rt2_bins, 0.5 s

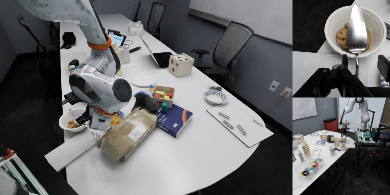R 342 172 142, -2 70 -71, 100 3 0, 49. Camera 93 -330 639, 65 46 -61, 60 -80 3

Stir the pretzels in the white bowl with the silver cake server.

0 130 133 91 128 128 128 116
